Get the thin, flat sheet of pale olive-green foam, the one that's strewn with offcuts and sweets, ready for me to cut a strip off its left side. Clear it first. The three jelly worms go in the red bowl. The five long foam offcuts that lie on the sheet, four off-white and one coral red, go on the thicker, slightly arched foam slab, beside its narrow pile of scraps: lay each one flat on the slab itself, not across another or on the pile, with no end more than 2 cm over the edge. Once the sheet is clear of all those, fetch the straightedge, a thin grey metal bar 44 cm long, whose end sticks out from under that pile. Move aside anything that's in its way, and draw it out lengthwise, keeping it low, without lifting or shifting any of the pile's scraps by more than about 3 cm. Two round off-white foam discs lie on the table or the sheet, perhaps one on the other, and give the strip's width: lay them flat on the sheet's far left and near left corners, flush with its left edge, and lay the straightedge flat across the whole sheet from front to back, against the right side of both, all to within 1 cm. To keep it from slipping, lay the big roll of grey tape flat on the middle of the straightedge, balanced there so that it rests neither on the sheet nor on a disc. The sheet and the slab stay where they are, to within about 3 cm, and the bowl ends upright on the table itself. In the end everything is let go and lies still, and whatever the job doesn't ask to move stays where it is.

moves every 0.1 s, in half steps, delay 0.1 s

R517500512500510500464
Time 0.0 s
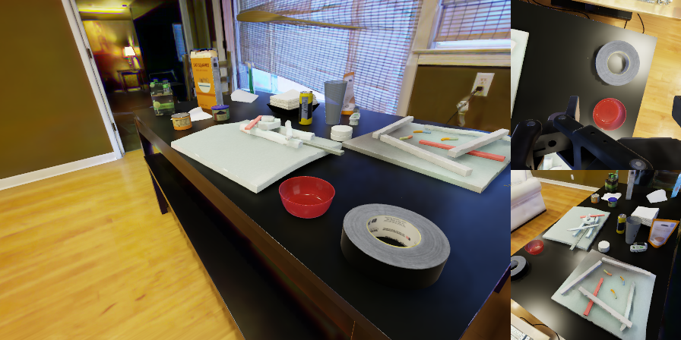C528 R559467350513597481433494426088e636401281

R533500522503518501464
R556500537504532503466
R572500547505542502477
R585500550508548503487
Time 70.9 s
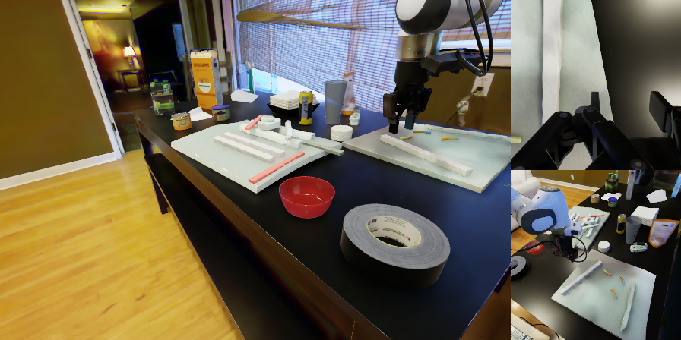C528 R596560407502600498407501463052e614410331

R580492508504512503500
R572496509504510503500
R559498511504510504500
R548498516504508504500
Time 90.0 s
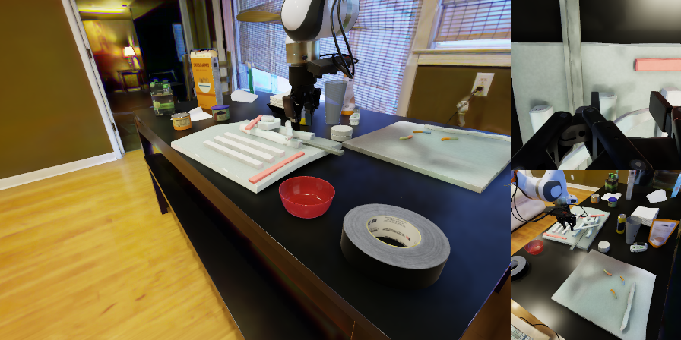C528 R534560426504600499424502435052e590430345

R580490514502496508500
R581490516502498508500
R580490516502498508500
R578490517502498508500
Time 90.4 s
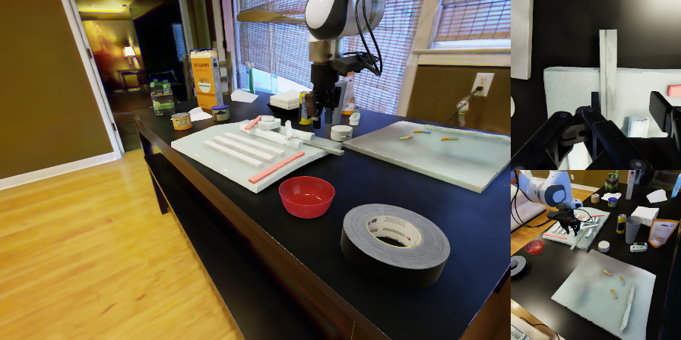C528 R549560428503600499424502435052e596426345

R579490519504496507500
R577490520504496507500
R578490522504498507500
R578490522504498507500
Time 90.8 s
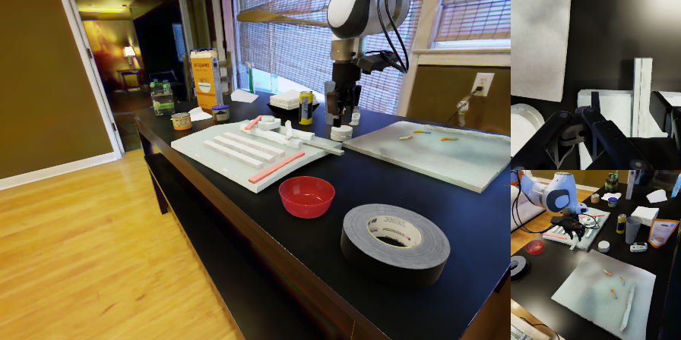C528 R564560429503600498424501435052e602423344

R577490525504498507500
R578490526504496507500
R579490528505496506500
R577490529505496506500
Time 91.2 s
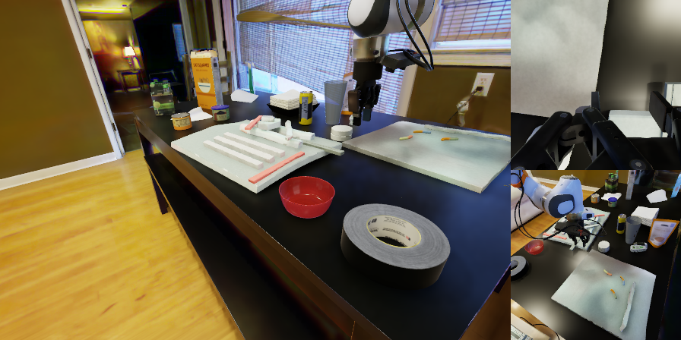C528 R578560430503600497424500435052e607421344

R577490529505498506500
R577488529505498506500
R578488531505498506500
R580488532505496506500
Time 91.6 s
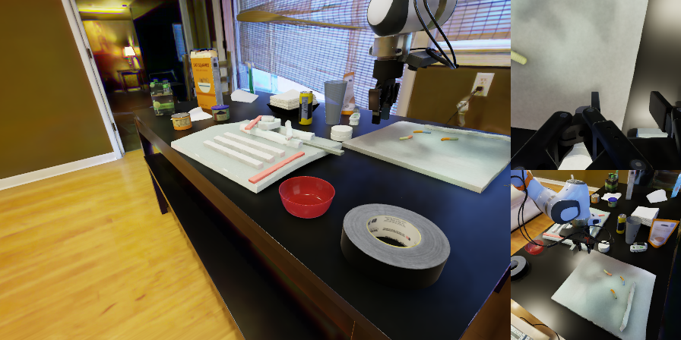C528 R593560431503600497424500435052e612420344

R581490533505496506500
R579490534505496506500
R579490534507498505500
R580490536507498505500
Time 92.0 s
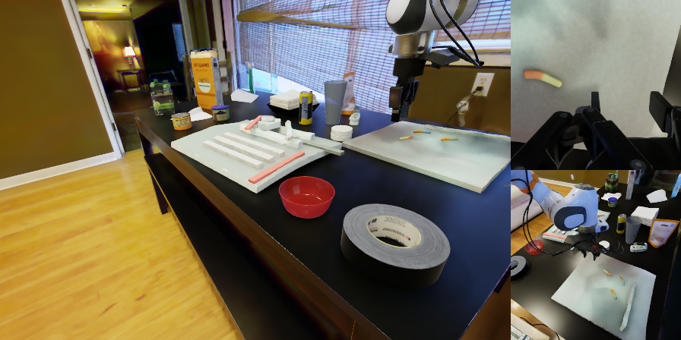C528 R607559433502600497424500435052e617419344

R580490536506498504500
R581490538506496504500
R583492537506496504500
R582492540507496505500
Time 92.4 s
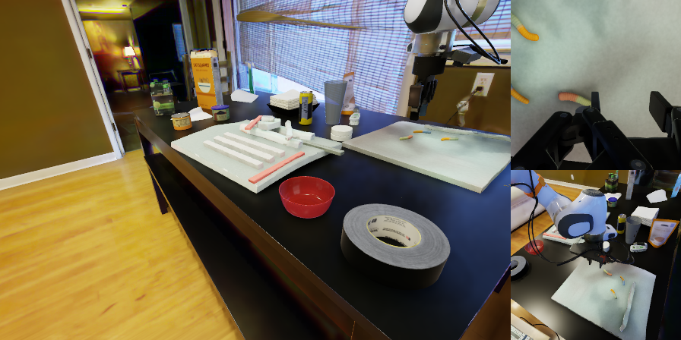C528 R622559434502600497424500435052e622419345

R584492543507496505500
R585492545506498504500
R585492550506498504500
R586494551506496504500
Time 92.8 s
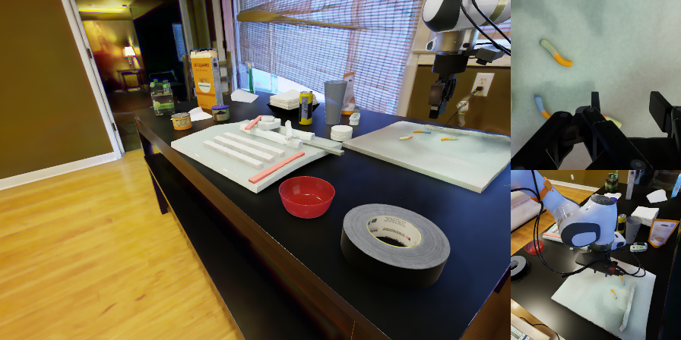C528 R636559434502600497424500435052e626419345

R587496553504496504500
R588500552504496504500
R590504551
R590508551
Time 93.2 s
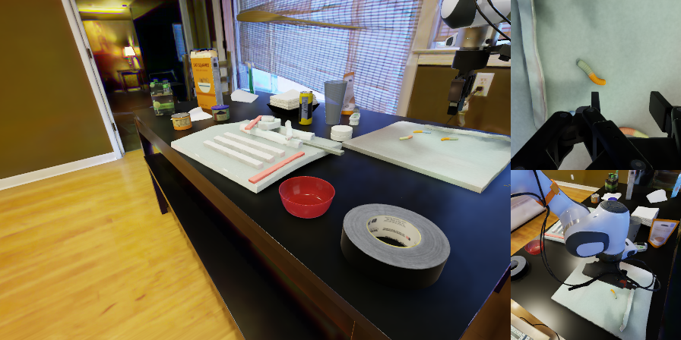C528 R650557436502600499424501435052e631419346

R590510551
R591514553
R584518552
R574520550
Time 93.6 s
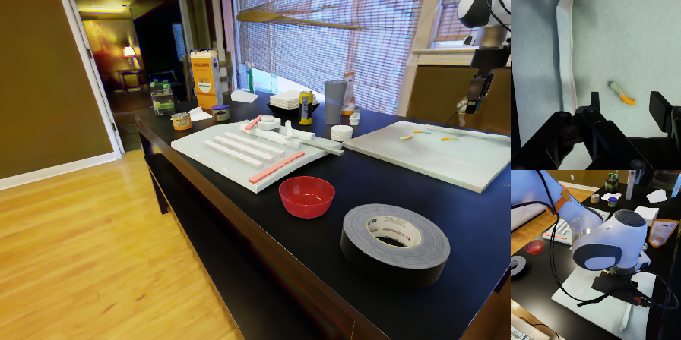C528 R663558437502600500424501435052e635421347

R562520549
R541516547
R529520546
R521522543
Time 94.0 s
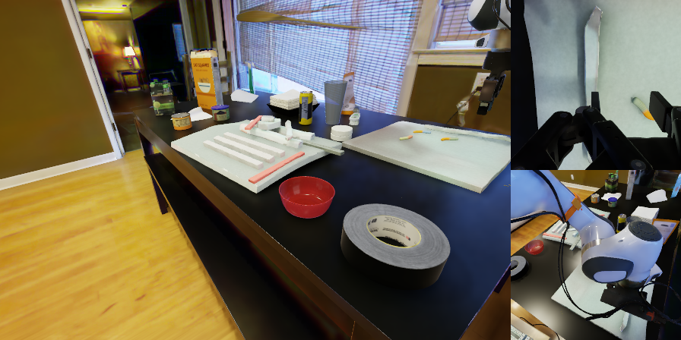C528 R674560439502600500424501435052e639425350

R520526541
R519526539
R519524539
R519522539
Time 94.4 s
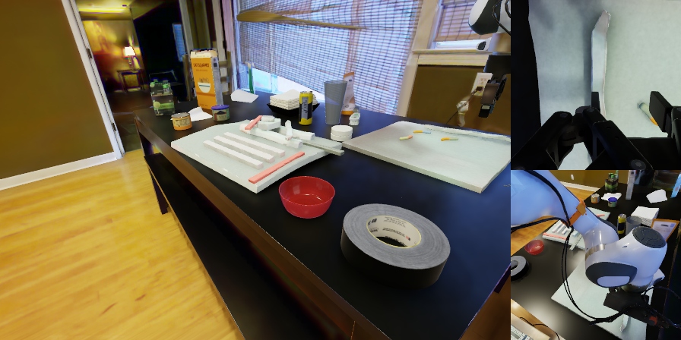C528 R676562439501600499424500435052e641427351

R518520540
R518520540
R513518540
R511514539
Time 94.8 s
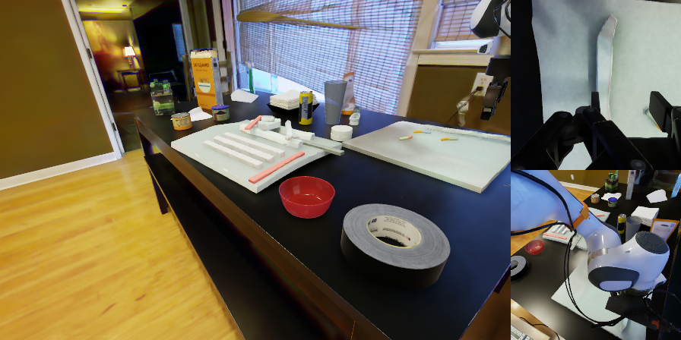C528 R678564440501600499424500435052e642428353

R506510539
R505508538
R505508538
R503506534
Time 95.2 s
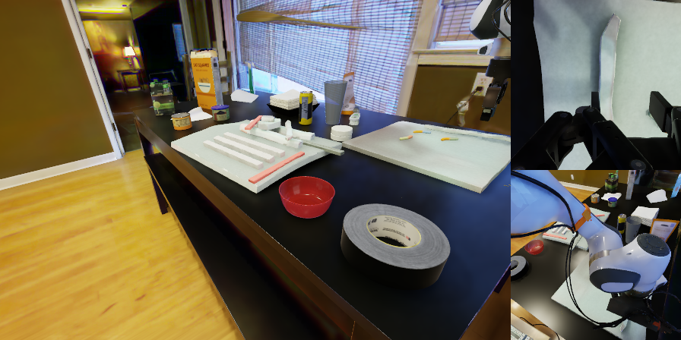C528 R679565440501600499424500435052e642430354

R503502530
R503496523
R501492515
R499492507
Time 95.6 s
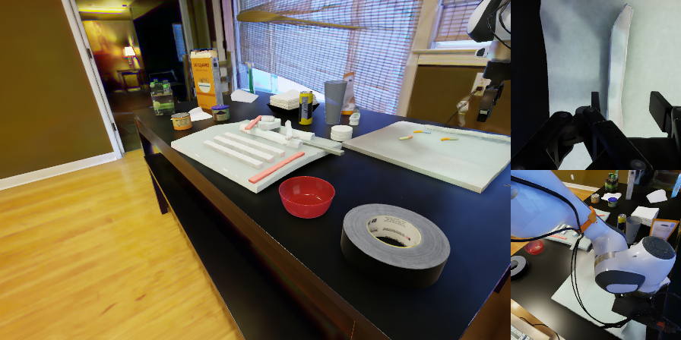C528 R679567444500600500425500434052e643432355

R498494501
R498496496
R497498495
R497498495
R497498495
R499498494
R499498494
R499498494
R499498494
R499498494
R498498496
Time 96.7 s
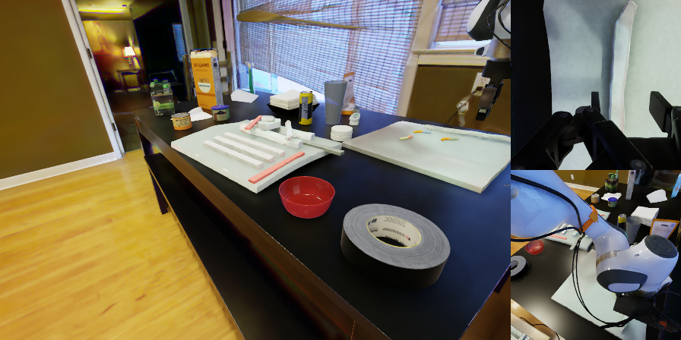C528 R679566445500600500425500434052e643432356

R499496498
R499496498
R499494498
R499496498
hold
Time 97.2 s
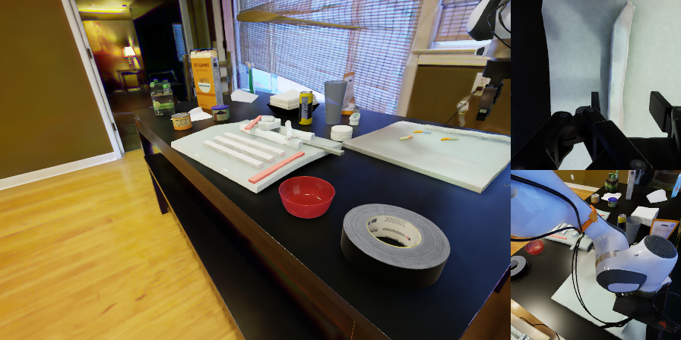C528 R679566444500600500425500434052e643432355

hold
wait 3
R500520504
R500540504
R501540506
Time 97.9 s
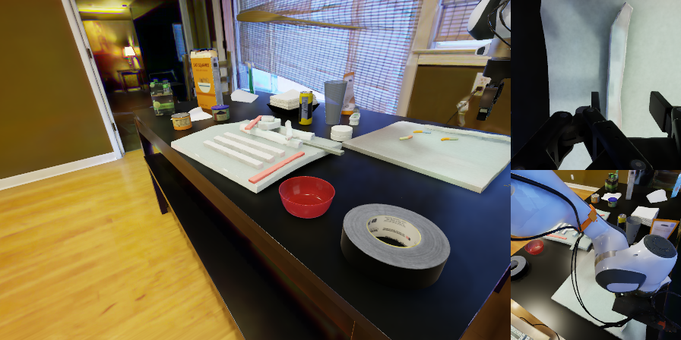C528 R679566444499600500425499434052e643432355

R503552510
R504556512
R504556513
R504554516
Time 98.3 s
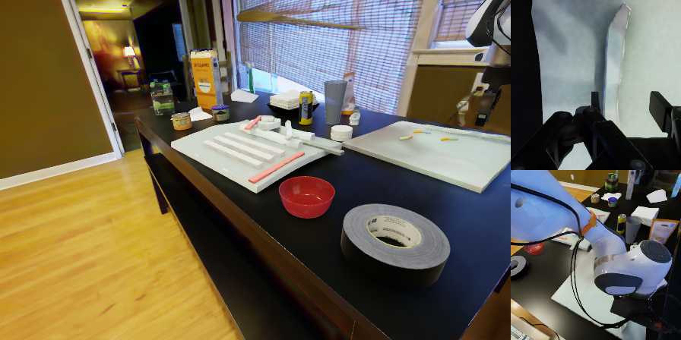C528 R678571443499600499425499434052e643434356

R504544518
R505538520
R507534519
R508534521
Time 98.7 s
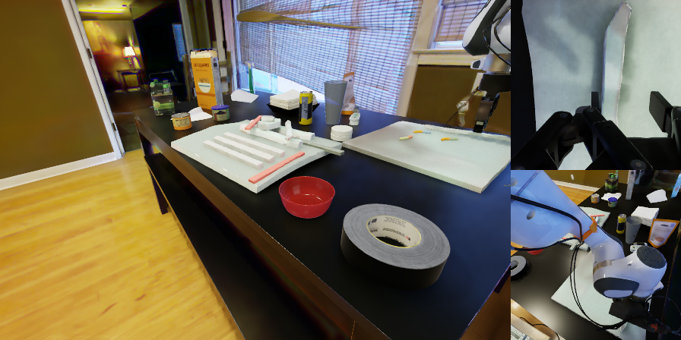C528 R678575442500600499425499434052e643436358

R508536521
R508536521
R508532521
R507526523
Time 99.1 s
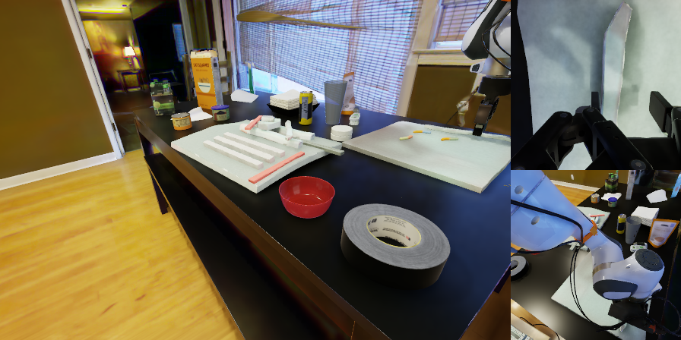C528 R678578441500600498425499434052e644437359

R507520523
R507518523
R509518522
R509518522
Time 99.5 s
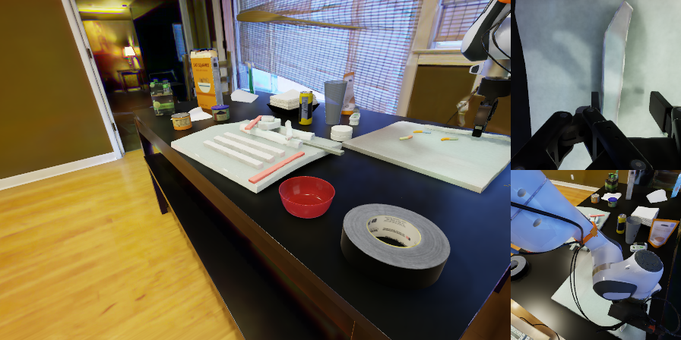C528 R678579442500600499425499434052e644438359

R507516519
R505514515
R503508510
R502502504
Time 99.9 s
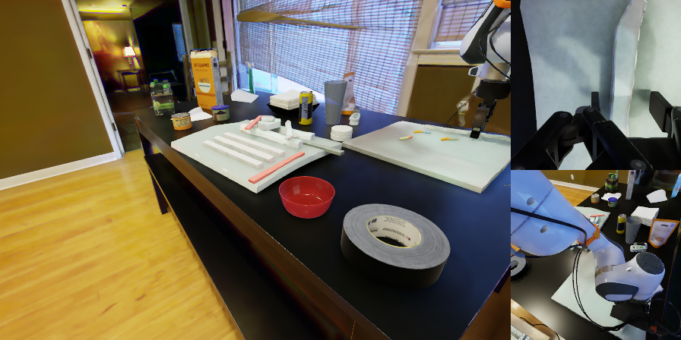C528 R679581444500600500425500434052e645440360

hold
R499496498
R498496496
R498496496
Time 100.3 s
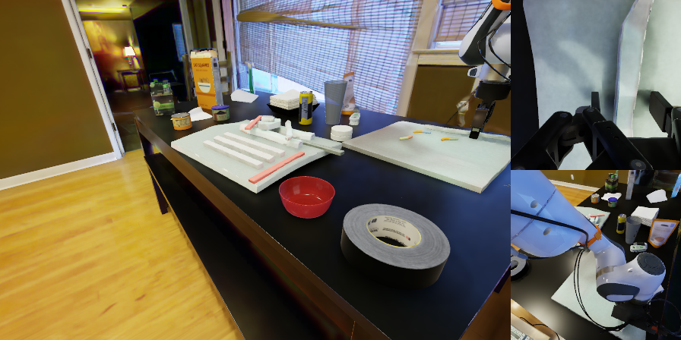C528 R679581445500600500425500434052e645441361

R498496496
R498496496
R498496496
R498496496
R498496496
R498496496
R498496496
R498496496
R498496496
R498496496
R497498495
R497498495
R497500495
R497500495497502499460
R498500496497502499460
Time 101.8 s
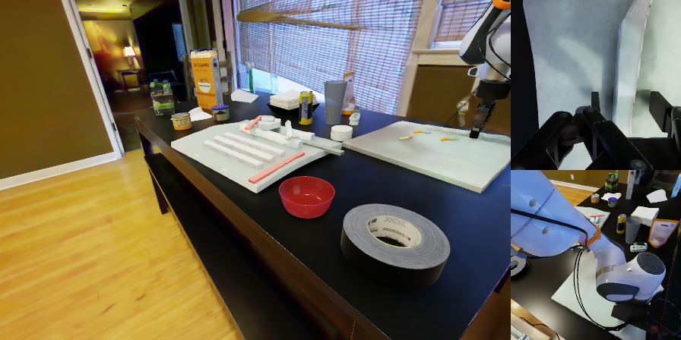C528 R679581445500600500425500434050e645441361

R499500498497502499460
R499500498497502499461
R499500498497502499471
R499500498497502499480
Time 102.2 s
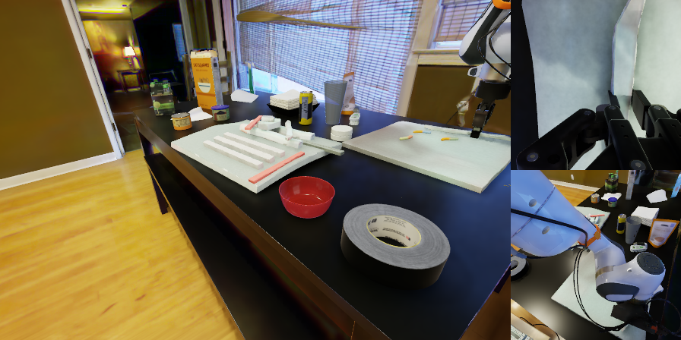C528 R679581444500600500425500434019e645441361

R501500497497502499482
R501500497499502498482
R502500499499502498482
hold
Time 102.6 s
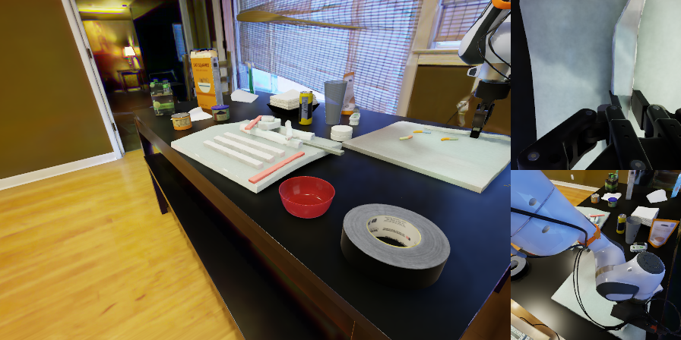C528 R678581444500600500425500434018e644441361

hold
hold
hold
hold
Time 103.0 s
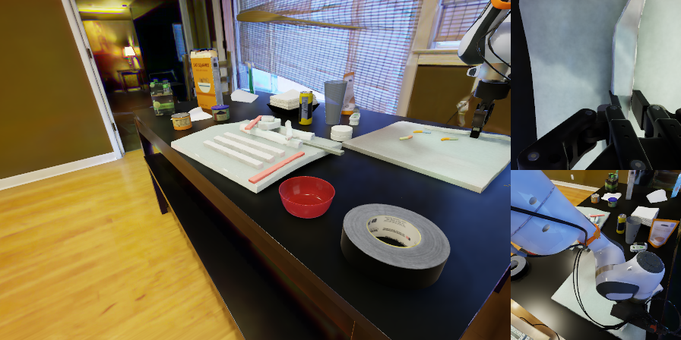C528 R678581444500600499424500434018e644440360

hold
R503480501
R503460501
R490420498
R475386495
R437382486
R406390477
